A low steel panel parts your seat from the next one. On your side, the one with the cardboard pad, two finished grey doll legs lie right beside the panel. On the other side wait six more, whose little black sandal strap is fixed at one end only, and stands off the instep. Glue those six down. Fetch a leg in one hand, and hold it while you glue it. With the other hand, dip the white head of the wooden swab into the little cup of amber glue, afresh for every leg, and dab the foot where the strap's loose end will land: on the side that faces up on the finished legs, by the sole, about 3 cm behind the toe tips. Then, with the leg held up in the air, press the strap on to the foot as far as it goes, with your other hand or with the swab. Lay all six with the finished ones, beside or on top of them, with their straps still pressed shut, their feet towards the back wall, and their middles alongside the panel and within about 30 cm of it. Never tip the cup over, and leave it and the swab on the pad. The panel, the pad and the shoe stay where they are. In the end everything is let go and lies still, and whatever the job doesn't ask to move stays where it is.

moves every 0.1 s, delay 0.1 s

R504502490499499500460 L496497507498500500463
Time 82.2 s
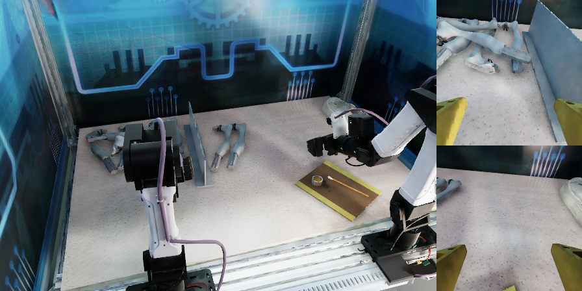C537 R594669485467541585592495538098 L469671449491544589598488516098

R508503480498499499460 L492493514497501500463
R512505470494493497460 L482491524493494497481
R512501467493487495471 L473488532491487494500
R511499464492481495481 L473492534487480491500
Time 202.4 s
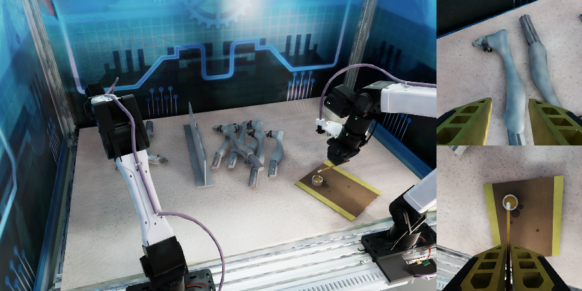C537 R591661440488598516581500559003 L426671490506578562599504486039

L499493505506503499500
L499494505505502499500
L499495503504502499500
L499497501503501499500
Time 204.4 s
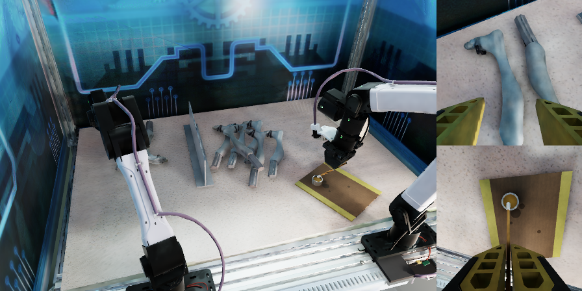C537 R591666441493599509579500561003 L428676492508575566599503484056

R498506507496500497498 L503541499492497498500
R498505506497501498498 L500530499494498499500
R497504506497502499498 L498521501497499499500
R498502505 L497513502
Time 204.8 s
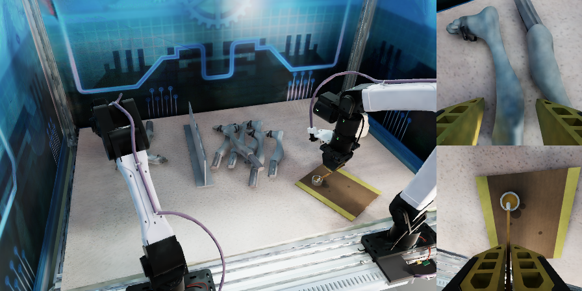C537 R591669441496600505579500561003 L429684491510578562599501484056

R498502504 L498510503
R499502504 L500510504
R499502504 L500510504
R499502504 L500510504
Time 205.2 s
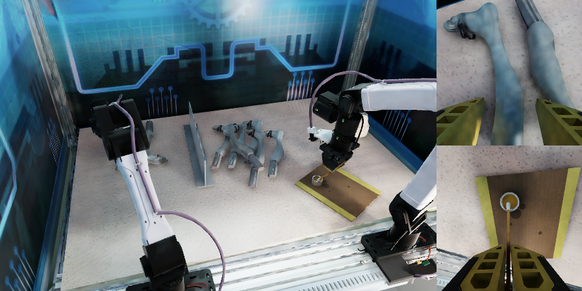C537 R591669442497600505579500561003 L429685491510578562599500484056

R499502504 L500508504
R499502504 L499502504
R499503503 L499499503
R499503503 L499499501
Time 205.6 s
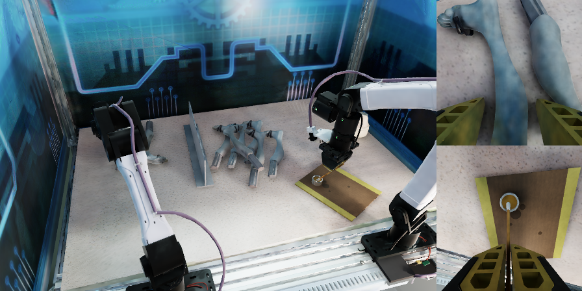C537 R591669442497600504580500561003 L428687491510578562599500484056

R499503503
R499503503
R499503503
R499503503
R499503503
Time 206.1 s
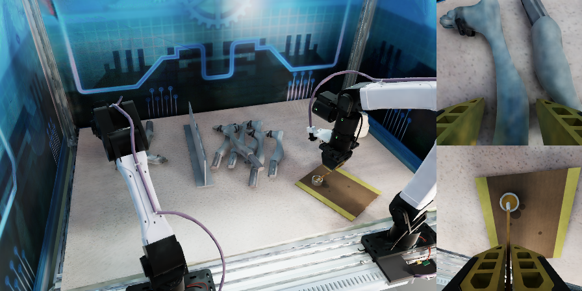C537 R591669442497600504580500561003 L428687492509578562599500484056

R499503503
R499503503
R499503503
R499503503 L500500499500500500460
R499503503 L500500499500500500460
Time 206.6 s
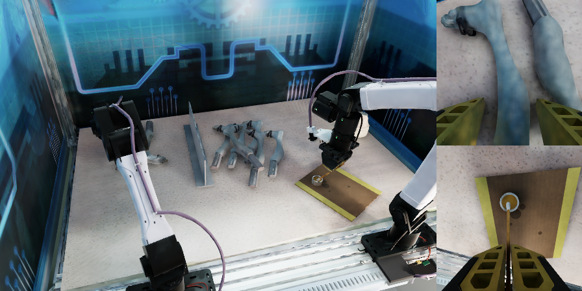C537 R591669442497600503580500561003 L428687492509578562599501485047

R499503503 L500500499500500500463
R499503503 L501501499500500500470
R499503503 L501501499500500500470
R499502503 L501500499500500500470
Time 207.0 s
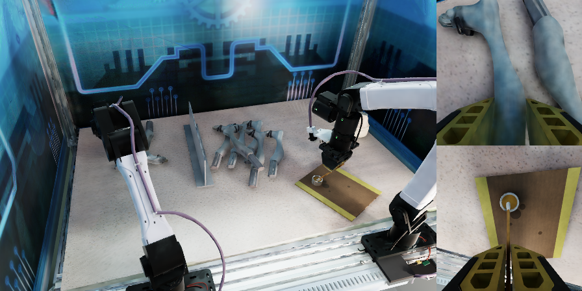C537 R591669442497600503580500560003 L428687492509578562599501485031

R499503503 L499472503505500503490
R499503503 L497444507509500505490
R499502503 L499430505511501507490
R499502503 L502416503512502509490
R501496500503501502498 L519411490506508512490
R504489496506501504498 L537419475499512514490
R506482494510501506498 L556434459491518516490
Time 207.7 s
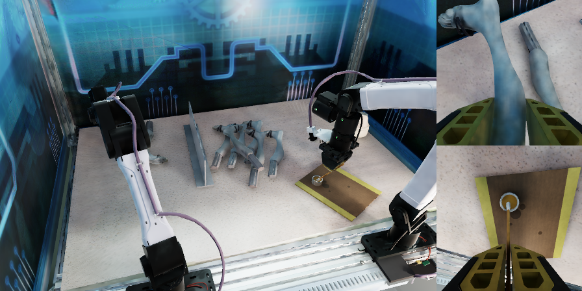C537 R591669442497600504580500560003 L428669492504574567598509484031

R507474492513501509498 L565448448486521518490
R500464495515499512498 L565457440484523519490
R495460497515496513498 L560462434484524519490
R489466494509486510498 L556464430485525519490
